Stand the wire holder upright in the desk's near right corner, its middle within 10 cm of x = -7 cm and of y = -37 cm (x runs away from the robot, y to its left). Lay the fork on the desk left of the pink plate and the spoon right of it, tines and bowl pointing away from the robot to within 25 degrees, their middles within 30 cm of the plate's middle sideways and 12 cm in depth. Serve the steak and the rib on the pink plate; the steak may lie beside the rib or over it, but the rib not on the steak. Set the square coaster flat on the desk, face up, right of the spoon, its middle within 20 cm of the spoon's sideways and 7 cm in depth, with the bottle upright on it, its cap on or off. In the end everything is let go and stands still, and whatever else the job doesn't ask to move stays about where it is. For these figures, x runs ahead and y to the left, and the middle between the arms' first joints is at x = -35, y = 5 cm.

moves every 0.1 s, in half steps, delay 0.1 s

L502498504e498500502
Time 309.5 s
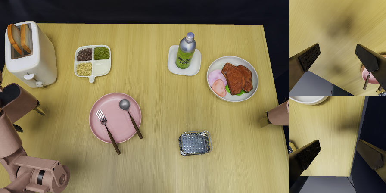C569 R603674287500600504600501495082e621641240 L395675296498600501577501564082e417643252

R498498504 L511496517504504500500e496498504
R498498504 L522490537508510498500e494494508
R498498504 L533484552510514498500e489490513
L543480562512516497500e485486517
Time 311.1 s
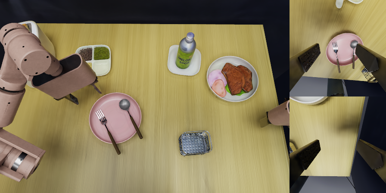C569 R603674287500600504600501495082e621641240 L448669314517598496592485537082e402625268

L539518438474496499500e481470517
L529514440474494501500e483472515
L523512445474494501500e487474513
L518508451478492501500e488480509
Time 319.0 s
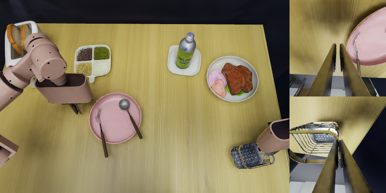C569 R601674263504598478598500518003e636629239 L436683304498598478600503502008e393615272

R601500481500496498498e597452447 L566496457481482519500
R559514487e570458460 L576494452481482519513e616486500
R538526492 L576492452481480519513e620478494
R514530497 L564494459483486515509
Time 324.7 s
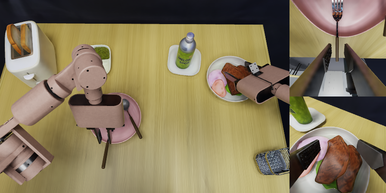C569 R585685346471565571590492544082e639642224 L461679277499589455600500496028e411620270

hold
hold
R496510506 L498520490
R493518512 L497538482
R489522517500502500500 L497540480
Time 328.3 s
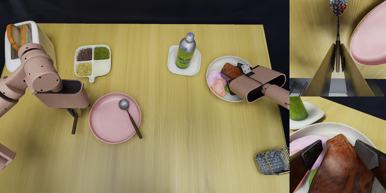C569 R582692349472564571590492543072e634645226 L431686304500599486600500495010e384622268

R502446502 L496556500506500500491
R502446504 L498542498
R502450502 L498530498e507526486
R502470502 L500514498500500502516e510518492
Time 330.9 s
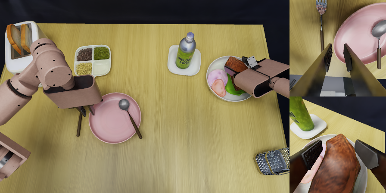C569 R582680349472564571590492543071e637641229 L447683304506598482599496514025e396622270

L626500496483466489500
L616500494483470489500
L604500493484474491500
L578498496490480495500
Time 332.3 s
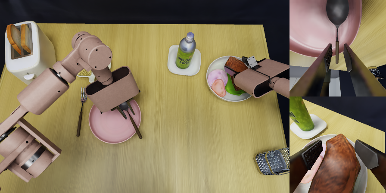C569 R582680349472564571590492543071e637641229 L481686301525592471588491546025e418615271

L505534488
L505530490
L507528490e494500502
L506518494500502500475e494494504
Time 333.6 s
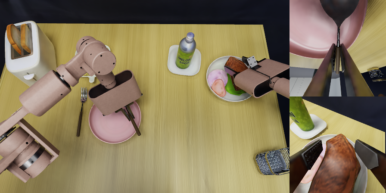C569 R582680349472564571590492543071e637641229 L482685300524593470589492545010e417614271

L500488504
hold
hold
L516500501506510496492
L530500504510522492492
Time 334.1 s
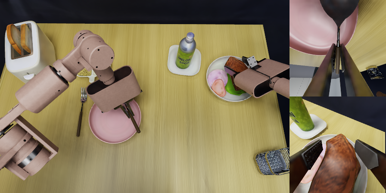C569 R582680349472564571590492543071e637641229 L482682301524593471589490544010e418612272

L550498507517534489492
L565496509521542487492
L569498509523546485492
L567502511521544485492
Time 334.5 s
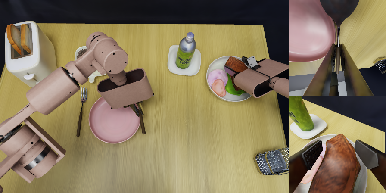C569 R582680349472564571590492543071e637641229 L495682303526594477596476512010e424610271

L546528508519528489492
L528552503518514493492
L508562500512508497492
L500558498508502500492e490534491
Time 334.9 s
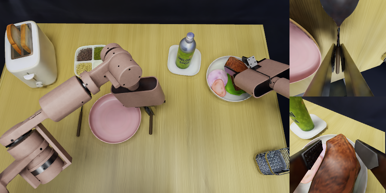C569 R582680349472564571590492543071e637641229 L502689304528595484595470495010e427613269

L498544498
L498534498
L500516500500500500517
L500504500500500500517
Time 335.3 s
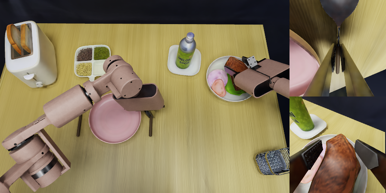C569 R582680349472564571590492543071e637641229 L501697304528595487595471494018e426617268

L500500500500500500507
hold
hold
hold
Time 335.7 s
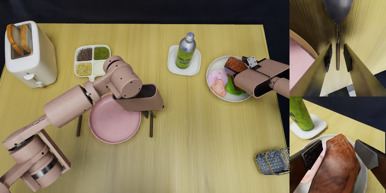C569 R582680349472564571590492543071e637641228 L501697304528595487595471494025e426617268

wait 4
R505490482500500500490 L500478502498500500500
R510482463 L500456506496500500500
R484486455500494500490 L492426508494500502500
R454492454500490500490 L483404511492498502500
R415496450498488500490 L452414508494496504506
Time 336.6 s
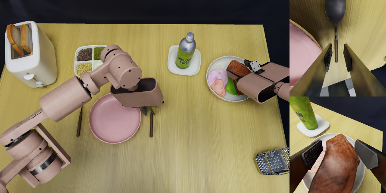C569 R579677341469564570589493546071e639641226 L499684305527595483596472495025e425611270

R391498445498486500490 L422434504496496506506
R377498442500484502490 L390464500499496510511
R377500442500484502490 L372484496501494512509
R375500444498482502490 L363494493501492512511
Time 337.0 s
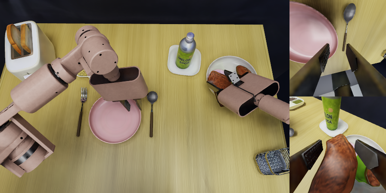C569 R559677331463565567584493553071e634645226 L483674305523596482597476498038e414609273

R371498446498482502490 L363496493501492512509
R369500452498482502490 L363496491503494512511
R372502456500482504490 L365496491503494512508e409526485
R368502463500482504490 L363496491501492512511e411522480
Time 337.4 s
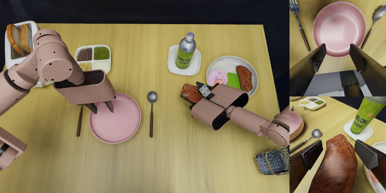C569 R533678320454565560577496563071e622649229 L456673303515597484599485502054e393613273

R366504467498480502490 L365496491501492510509
R362504473498480502490 L363494491501492512511
R363504477498480504490 L363494491501492512508
R361506483498478504490 L371494490503492512510
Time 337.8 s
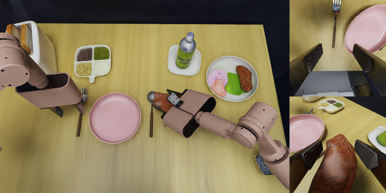C569 R506680314446565553568497573071e606651233 L429672301508599485599493507070e376615269

R361506489498478502490 L377494492503492512508
R369506493498480502490 L408496493500494508506
R372506494498480504490 L432498493500496506500
R404504495498486504490 L466498498
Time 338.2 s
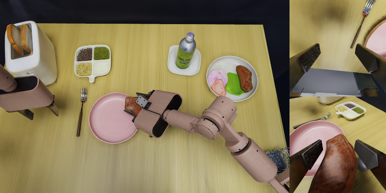C569 R480683312437565543556499583071e588648238 L407670299502599487599499512081e362614264

R430500496498490502490 L490500499
R464498498
R486496499
hold
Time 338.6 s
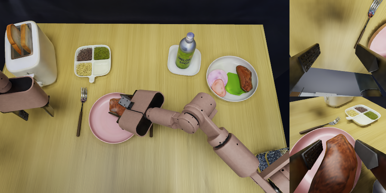C569 R468683311434565538551500586071e578644240 L404670299501599487599500512082e360614263

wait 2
R492516504
R486532509
R488532507
R492528502
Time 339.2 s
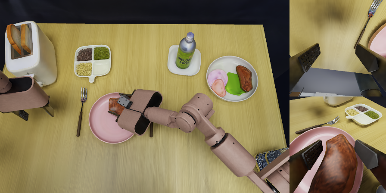C569 R466687313434565539551500586071e577644240 L404670299501599487599500512082e360614263

R496526502
R498526500
R498514500498500500514
R500504498498500500512
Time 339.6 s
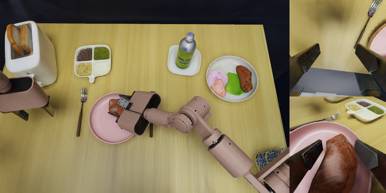C569 R466692313434565538551500586074e576645239 L404670299501599487599500512082e360614263

R500500500500500500505
hold
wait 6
R506478496 L518498509506504498500
R512454493 L539498516512506495500
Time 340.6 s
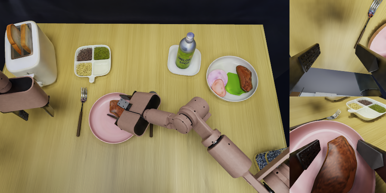C569 R465691313434565538551501586082e576645239 L405670299501599487599500512082e360614263

R536438494502506500500 L572498528522512493500
R562436495500514498500 L596500535530518491500
R598460499500522496500 L616500540536520490500
R620482500500528494500 L624498544537522488500
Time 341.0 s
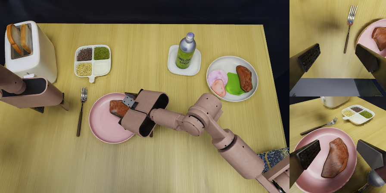C569 R474679311437565542557502582082e583646239 L420670306506600505600494502082e365617264

R636498501498532492500 L628498546539522488500
R638500499498534494500 L626498546539522488500
R640500503498534494500 L628498544537522488500
R638502503498534494500 L628498544537522488500e570556489
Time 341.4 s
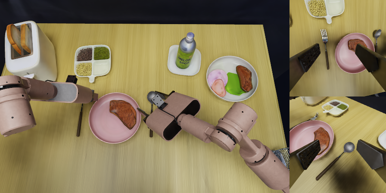C569 R501677311451568554575501566082e597650236 L446669316517594531598487484082e375624265

R639500509498534494500 L628498544540522490500e575566478
R639502513498534494500 L630498542537522488500
R637502519496534496500 L630498540537522488500
R635502521496532496500 L626498542539522488500e566560463
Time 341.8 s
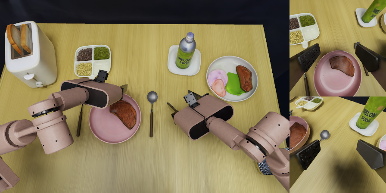C569 R529677313468571563589500546082e610650232 L472668326531579552593487465082e388634262

R636502527496532496495 L628500542539522488500e572566454
R642498535498530492495 L628500540535520486500
R638500539498532494494 L628498540537520488500
R634502539496532496495 L626498542538520490500e572538458
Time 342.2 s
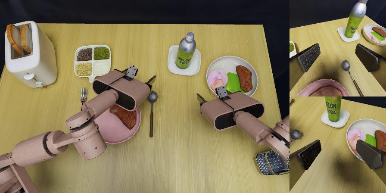C569 R560677320487573567598498521076e627643233 L502666337548556568584494446082e402645254

R632502539496530496494 L614502542532518492500e578530462
R630502538496530498500 L598502545522514491500
R620504536496528498495e540470500 L572502544512508495500
R608506535496526498500e532470504 L548502542e554482505
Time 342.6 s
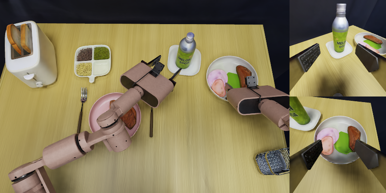C569 R583678327501576565600497502071e634640232 L520668345557542570578501437082e413648250

R576516542498518498500 L525498523e534490498
R548528548498510498500 L510496505
R522534545
R506532540
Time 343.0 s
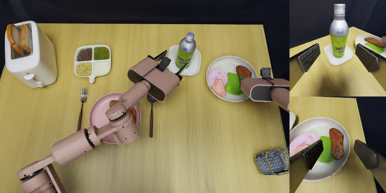C569 R598683335509577563599496491069e636636233 L525668349557541571577501437082e420646251

R499518522
R498504506
hold
hold
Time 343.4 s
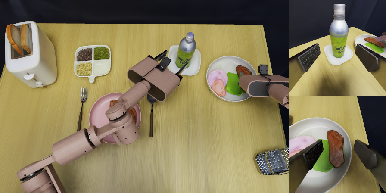C569 R598686339510577563599496490069e634637234 L525668349557541571577501437082e420645251

hold
R489510511 L511502513
R477520521 L523506525
R481522517 L536504536
R494518508500498500500 L540506542
R504520504 L540500540
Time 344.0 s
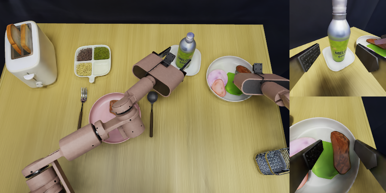C569 R595689343509577563599496491069e630638236 L530670355557542571577501437082e426641253

R506522502 L536500536
R500522498500500500495 L532498534e532436532
R494520498500500500495 L528498533
R490520499500500500493 L513494521506504504470
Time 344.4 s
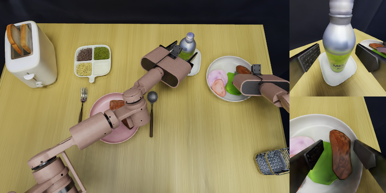C569 R596693343509577563600496491066e630639235 L537671362558542570578497438082e435630257

R486518499500500500494 L501492510508504508470
R492510498500500500479 L500500502500500500488
R496504498500500502480 L500500500500500500491
R500502500500500500490 L498500500500500500491
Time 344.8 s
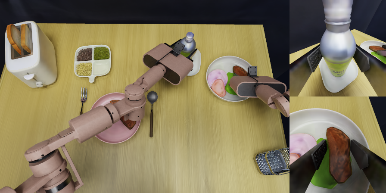C569 R594695343509577564600496491052e628641235 L538670364558541571577501436062e436624261

R500502500500500500491 L498502500500500500491
R500500500500500500491
hold
hold
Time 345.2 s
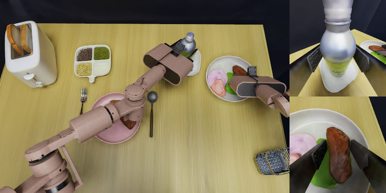C569 R594695343509576564600496492051e629641235 L538670364558541571577501436062e436623261

R500486500 L500484500
R500472500 L500468500
R500458498 L498462502
R500446502 L500460502e494504500
R500446502 L500476500e503514490
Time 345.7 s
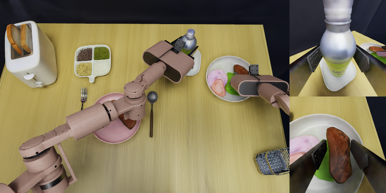C569 R593690342509577563600496492051e629639236 L537665364558541571577502436062e433622263

R500450502 L504492498496498494490
R502470502
R502488502
hold
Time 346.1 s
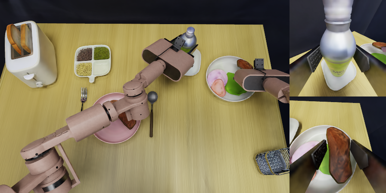C569 R593682343509577564600496491051e630636238 L537663364558541571577501437062e433624262

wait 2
R493490480 L480500497500506500490
R486482461 L458500496500512500490
R454484456500492500490 L418504500500520502490
R426490460500486500490 L398502497500528502490e356490537
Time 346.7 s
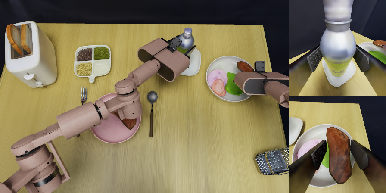C569 R591679338508576564600496492051e631636238 L533662362563541566572501431062e424624265

R394492463500480500490 L380502500500530500490e357482527
R374494464500476500490 L380500498496528496490
R364494467500476500490 L382498498496528496490
R364494467500476500490 L376496498494530496490e419502492
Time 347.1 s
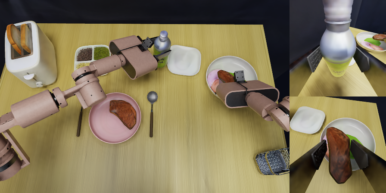C569 R570679330499577564600496506051e624638239 L512664362574542552556504417062e399621271

R364494465500476502490 L391488491494530492490e443520483
R364496463500476502490 L407478483495530488490e457522484
R364498463500476500490 L445474483497522486490e473516489
R364498461500476500490e433498517 L478480493495508488490
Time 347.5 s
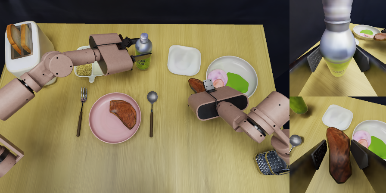C569 R542678322488577563597496523051e611640243 L496665361581544539542504409062e391621270

R366500459500476502490e433496515 L496494498
R368500459502476500490
R366502457502476500490
R364502455500476502490
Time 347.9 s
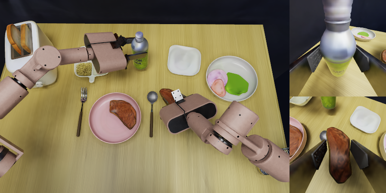C569 R512679313477577559591496541051e594640245 L494663360583542537540501409062e389622269

R368504455500476502490
R367506453500476500490
R367506451500478500490
R369506452500478500490
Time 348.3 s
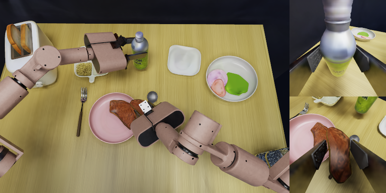C569 R489680305468577555584496554051e580640244 L494663360583542537541501409062e389622269

R374506454500478502490
R380504454500478502490
R408502465500484500490
R433500473500490500490
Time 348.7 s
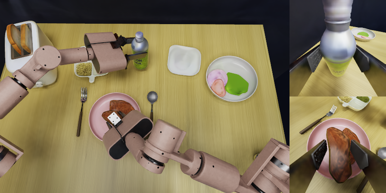C569 R463682296460577549574496567051e564637242 L494663360583542537541501409062e389622269

R465500488
R488498495
hold
hold
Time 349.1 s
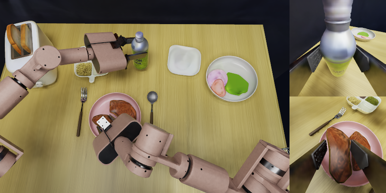C569 R459682294459577549573496568051e560636240 L494663360583542537541501409062e389622269

R498522502
R494544504
R496546502
R496540500
R498534500
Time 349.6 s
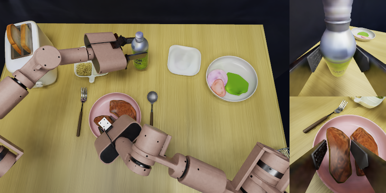C569 R458690295459577549573496568051e560638239 L494663360583542537541501409062e389622269

R500530500
R498514500500498500514
R500504500500500500510e504496506
hold
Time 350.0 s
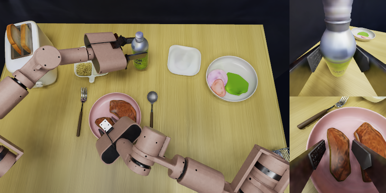C569 R458694295459577549573496569060e560639237 L494663360583542537541501409062e389622269

hold
hold
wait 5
R502478496
R506458494
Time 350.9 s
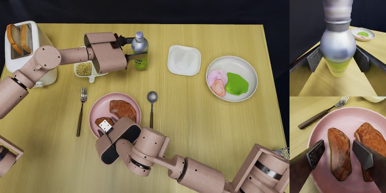C569 R458693294459577549573496569061e561638238 L494663360583542537541501409062e389622269

R518438499498506506500
R530426504499514510500
R545448518497528516495
R554472529495538522495
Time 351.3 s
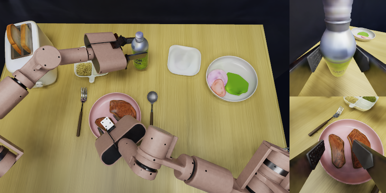C569 R462681295458575551578502562060e563638240 L494663360583542537541501409062e389622269

R562492535495544526493
R562500537495546526495
R562506537495544526494e531530482
R560504535495544526495e529526483
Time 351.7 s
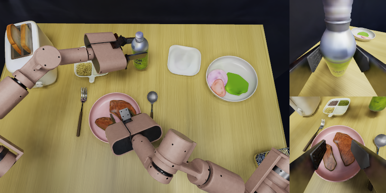C569 R473678302462569561592521533053e569645236 L494663360583542537541501409062e389622269

R564504537495544526493
R560502535493544526495
R562504535493544526494
R560502535495546526495
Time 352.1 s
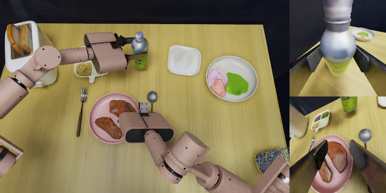C569 R486678310470565570591541501046e573650232 L494663360583542537541501409062e389622269

R562504535495546526493
R560504535493544528495e499510488
R558504535493544528494e500504494
R560502537495544526495
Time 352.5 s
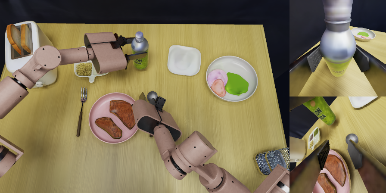C569 R498678317481563575576558470039e572654227 L494663360583542537541501409062e389622269

R560502535493546526493
R558502533493546526495
R558500533493544526494e488492509
R558500535493544526495e495488516
